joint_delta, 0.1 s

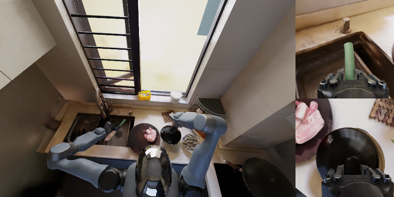R joints -101 -79 39 104 131 -31 -14, 446 -195 348, 3 3 -100, 64 -76 0, 41. L joints 140 13 -71 -96 -82 5 6, 522 359 241, 62 -33 -71, -46 -89 0, 28. Camera -56 25 1433, 64 4 -76, 8 -100 2

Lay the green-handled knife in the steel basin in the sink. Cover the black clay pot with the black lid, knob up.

R500502501500499500500479 L559553507549474439492477
